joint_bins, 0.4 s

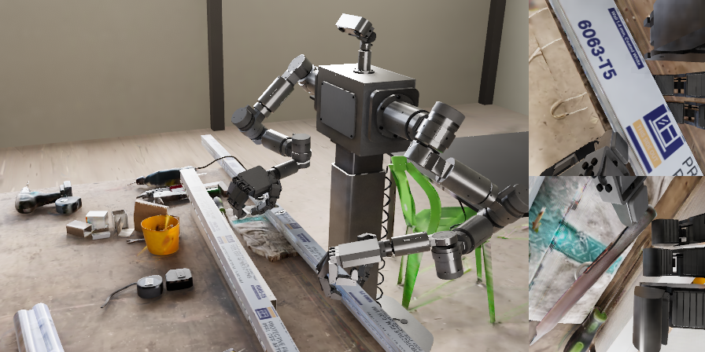R joints -45 91 -13 -99 -43 82 70, 373 -71 56, 19 -7 -98, -98 7 -19, 9, tips -60 -79 126, -62 -99 124, -33 -100 105, -6 -90 63. L joints -32 -73 -141 125 -124 -50 -88, 265 439 36, -14 -3 -99, 99 3 -14, 44, tips -58 79 132, -65 136 125, -33 138 122, -11 105 32. Camera 943 1678 861, -32 -88 -34, -94 34 0

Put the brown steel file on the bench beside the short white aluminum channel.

130 134 130 134 128 119 132 16 128 128 128 128 128 128 128 127 130 128 128 128 129 127 127 128 126 127 130 73 128 128 128 128 128 128 128 128 128 128 128 128
